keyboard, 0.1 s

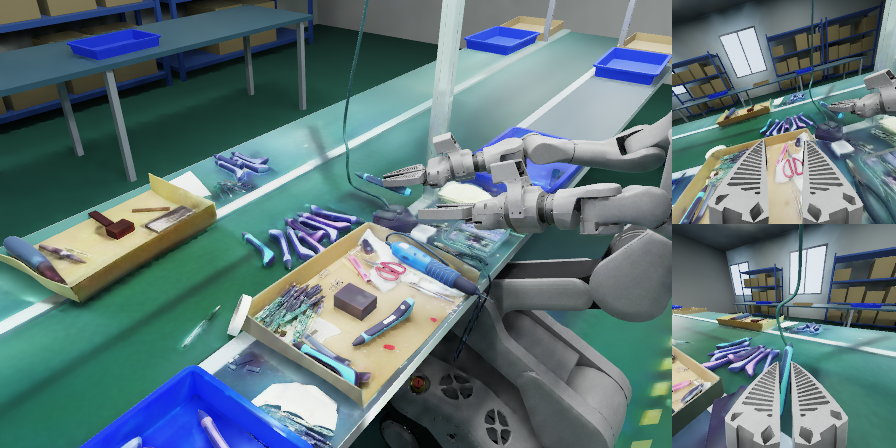R 148 692 1337, -93 31 18, 19 0 98, 18. L 212 583 981, -72 37 59, 68 24 69, 66. Camera 792, 0 53 85, 100 0 0

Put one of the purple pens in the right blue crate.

R> x18 L> a12 f6 w3 l2 x35
